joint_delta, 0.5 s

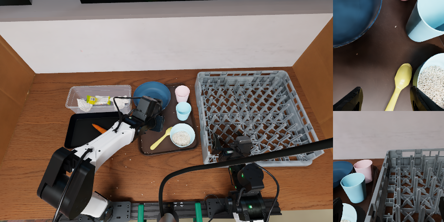R joints 5 1 2 -5 -2 3, 243 -232 200, 99 9 -8, 9 -99 -7, 91. L joints -30 94 58 -19 4 -14, 356 36 124, 48 -34 -81, -35 -92 18, 45. Camera -13 2 849, 50 -1 -87, -3 -100 -1

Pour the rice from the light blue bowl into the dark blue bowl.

L473559523542561588500
